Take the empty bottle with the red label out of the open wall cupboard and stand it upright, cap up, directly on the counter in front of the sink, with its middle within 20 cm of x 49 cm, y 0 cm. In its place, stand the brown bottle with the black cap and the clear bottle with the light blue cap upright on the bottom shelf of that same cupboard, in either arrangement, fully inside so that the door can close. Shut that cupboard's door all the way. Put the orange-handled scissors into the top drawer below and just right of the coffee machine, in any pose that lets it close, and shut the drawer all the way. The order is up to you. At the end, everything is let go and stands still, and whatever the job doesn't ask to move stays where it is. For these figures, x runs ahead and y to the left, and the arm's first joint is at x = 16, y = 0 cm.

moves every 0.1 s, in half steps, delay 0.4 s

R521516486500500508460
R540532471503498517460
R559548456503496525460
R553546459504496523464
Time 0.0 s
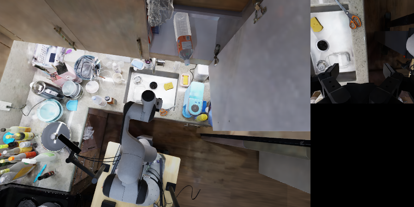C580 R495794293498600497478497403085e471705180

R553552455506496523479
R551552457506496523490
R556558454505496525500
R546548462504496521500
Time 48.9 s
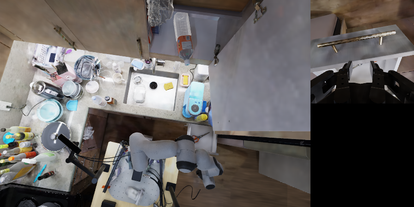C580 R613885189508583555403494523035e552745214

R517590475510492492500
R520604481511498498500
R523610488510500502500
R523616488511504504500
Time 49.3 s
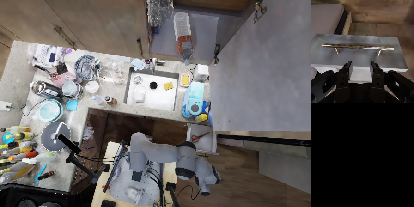C580 R610888182512578561401506511035e553748205

R523600488509504504500
R523602496511506506500
R525602507511508506500
R528594514511508506500
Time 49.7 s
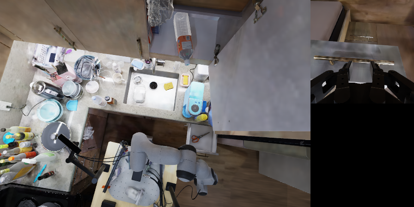C580 R609902182511576565401505510035e556760200

R530580534511508506500
R531564549509508506500
R533544559509508506500
R535528564506508503500
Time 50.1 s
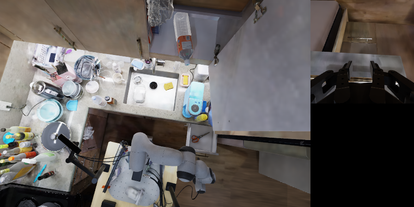C580 R609913184509573567401503511035e557770197

R534520566504506503500
R532518569502506502500
R529516581504506503500
R528516597507506503500
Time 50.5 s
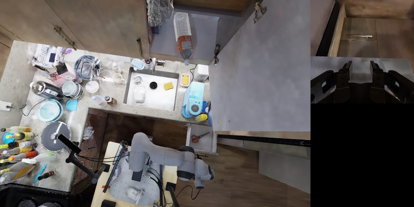C580 R610918193509570571401501512035e558775198

R527514595509506504500
R527514601509508504500
R527514601509508504500
R525514592509508504500
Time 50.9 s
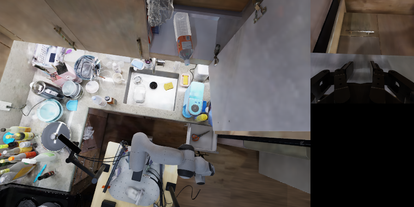C580 R613919202509568572401502511035e558776201

R527514595509508504500
R526514599512506502500
R525514592510506502500
R526514597512506502500
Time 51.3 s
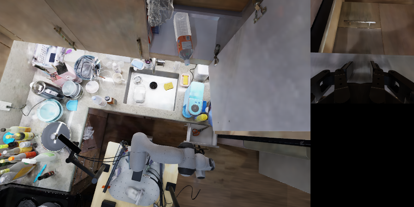C580 R615919216510564576401502511035e559776204

R527514601512506502500
R529516593512506502500
R530516597512506502500
R531516602514504503500
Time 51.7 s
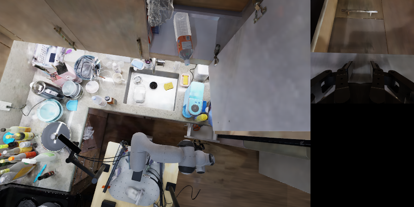C580 R616919230510560579401502512035e559777208

R531516595514504503500
R531516602514504503500
R531516602514504503500
R530514597514504503500
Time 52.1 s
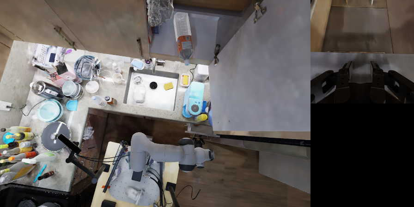C580 R618919242512556582401502513035e559778211

R528514575512504502500
R526514564510504502500
R526514554507504503500
R525514548507504503500
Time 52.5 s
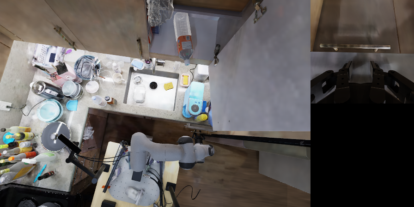C580 R620919255512551585401502513035e559781214

R524514545507504503500
R524514543507504503500
R525514541507504503500
R523514539506504503500
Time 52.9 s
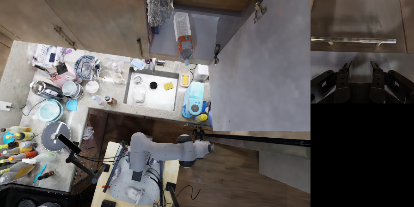C580 R620919261512549587401502512035e559783216

R523514537506506503500
R524514535506506503500
R523514531505506505500
R522514525505504505500
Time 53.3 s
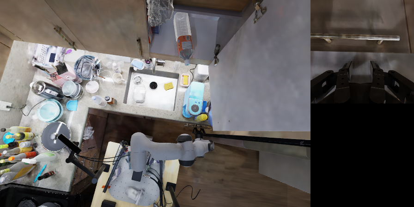C580 R621919264511547587401502512035e559784216

R521514520503504505500
R521514516503504505500
R521514516503504505500
R520514514503504505500
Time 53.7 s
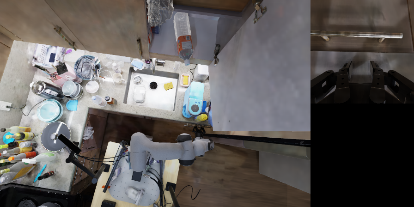C580 R621919267512546588401502512035e559785217

R520514514
R519512508
R518508503
R516504501
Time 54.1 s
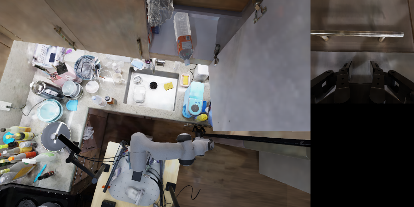C580 R621920268512546588401500513035e559786217

R512500500
R508498500
R504496499
R502496498
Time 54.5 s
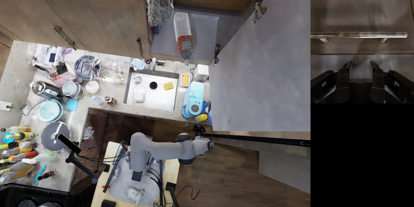C580 R623921269512545589401499514035e559788218

R503496496
R503496496
R503496496
R500496498
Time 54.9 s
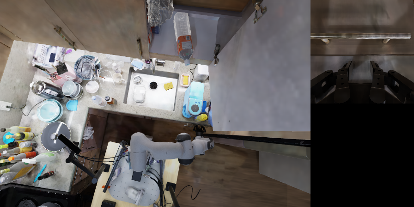C580 R624921269513545588401500514035e559789218

R500496498
R500496498
R500496498
R498496498
R498496498
R496498497
R496498497
R490492469500500500520
R481486441500500500520
R474482414500500500519
R469478417502500500508
R442454407499498504500
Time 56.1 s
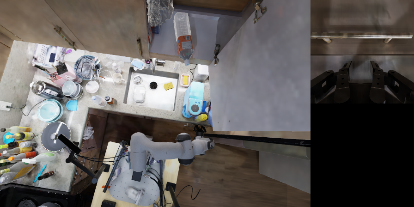C580 R624921269513545588401500514036e559789217

R418434405495498507500
R389404432485494513500
R369376461478492518500
R390392487483492513500
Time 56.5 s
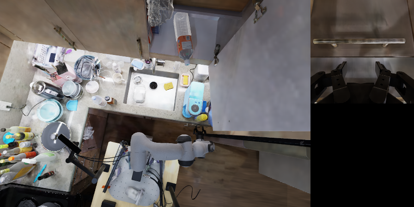C580 R623921258513547587401499515056e559784214

R381386506477492516500
R371388512472492521500
R355384511466492526500
R383408506475494522500
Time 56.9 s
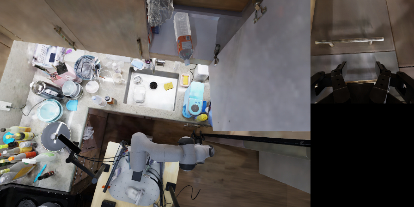C580 R613910250508553584401493514056e558769213

R381398504475494522500
R378394501475494522500
R368384499471494525500
R392408500478496518500
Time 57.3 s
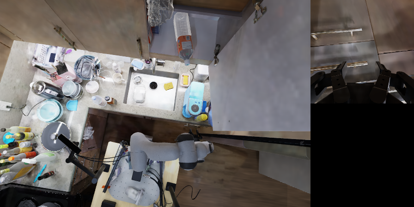C580 R599896253499564576402485512056e553748220

R391398508481496517500
R384392510481494517500
R375382515482492519500
R370370522484492517500
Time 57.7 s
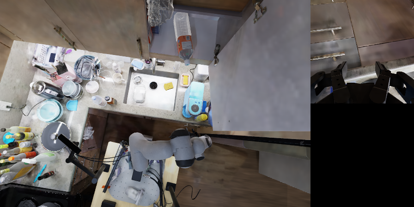C580 R586882255490573568404476512056e543731226

R399398515490494510500
R401394520492494509500
R396392521495492507500
R390382530498490508500
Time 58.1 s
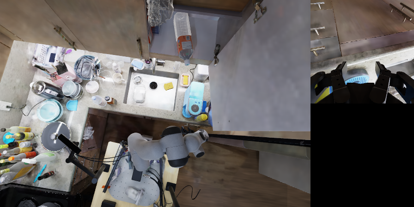C580 R573868259480577561406468511056e529717228

R384370541503490507500
R383360549507488505500
R408394533507492503500
R410396534507490503500
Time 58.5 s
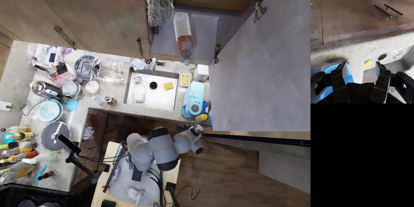C580 R562853264475579556407464509056e511706225

R412392536509490504500
R408380545509488504500
R415364553512490500500
R420354556513490496500
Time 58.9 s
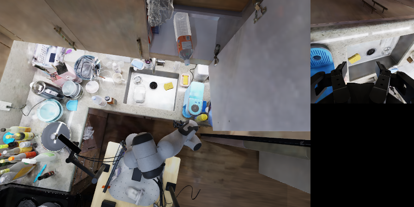C580 R552835271471577557407463504056e493699218

R431348554515492495500
R440350550516494493500
R452352548516496493500
R464354548516496491500
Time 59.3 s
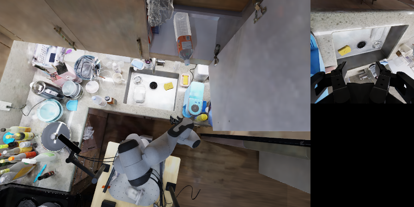C580 R543816281467573560408461497056e476698209

R478352551516496491500
R489350555516496489500
R499350557518498489500
R507352558518500489500
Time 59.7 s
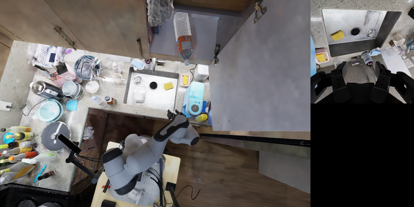C580 R538793290469569565406465493056e460700200

R513352560520500490500
R515352560522500490500
R519352561522500490500
R521354561522502490500
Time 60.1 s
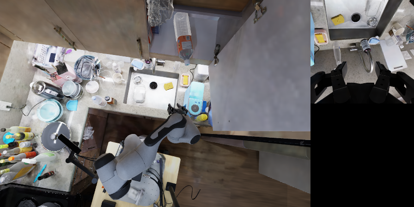C580 R539770298475566571404473491056e454703195

R524354564520502490500
R528356564521502488500
R534358570521502488500
R539360573521502488500
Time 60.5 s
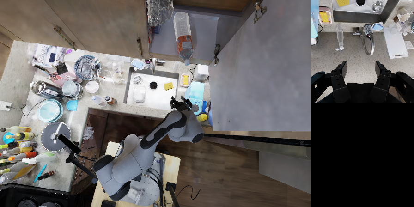C580 R543747306481560578402481490056e454703193

R545362576520502490500
R548364578520502490500
R552364581518502489500
R552362581518502489500
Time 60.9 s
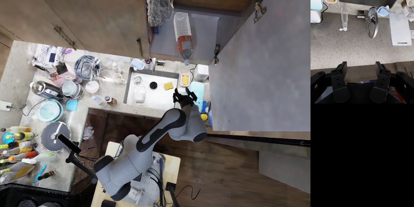C580 R545723313487553584401491491056e455703194

R541406565513500494500
R529450548509498498500
R520488532
R514506523
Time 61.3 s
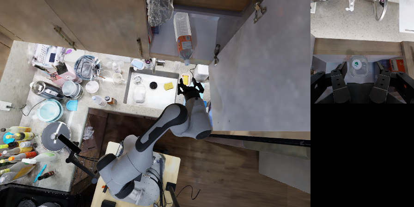C580 R550701321493545589400499493056e460701197

R511508518
R507506516
R508504514
R506504511
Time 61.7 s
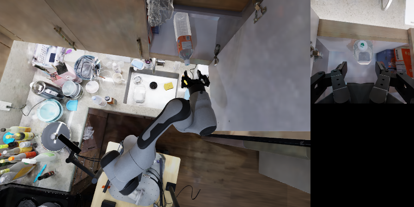C580 R553694325494543590400500493056e464699200

R505502507
hold
hold
hold
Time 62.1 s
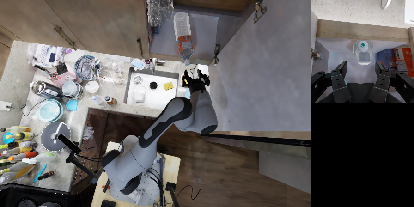C580 R554695327493542590400499493056e465699201

R499498496
hold
hold
hold
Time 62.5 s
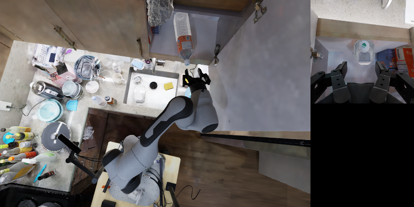C580 R554695327493542591400500492056e466699202

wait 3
R494526511
R489552526500498500500
R486578542
R486578542498496500500
R487570548
R489556549
R491542549
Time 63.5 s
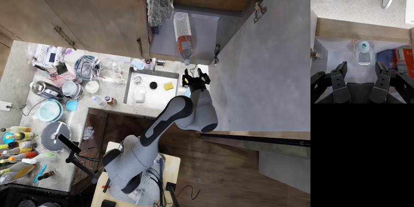C580 R554698329493541591400501492056e466699202

R491536545
R494528540
R496522534
R496516530
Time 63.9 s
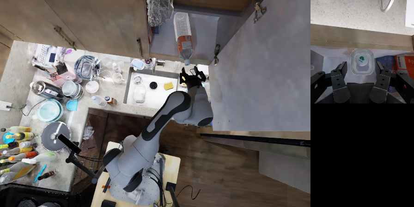C580 R552707337491542590400501490056e468698204

R497512528
R499510528
R499508528
R500508531
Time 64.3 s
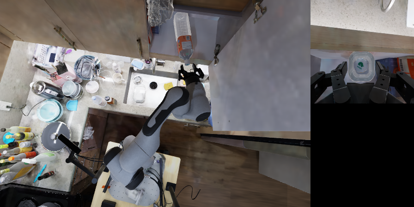C580 R551710341491542590400500490056e469698206

R501504527
R502502521
R503500517
R503500515
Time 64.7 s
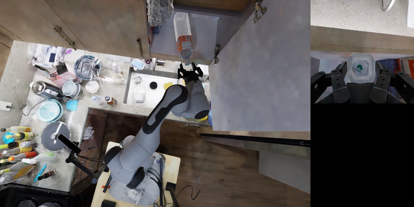C580 R550711343492542590400500490056e470698207

R502500513
R502500513
R502500513
R502500509
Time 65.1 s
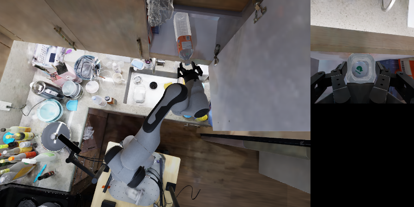C580 R550711344492542590400500490056e470698207

R503500507
hold
hold
hold
R499500496
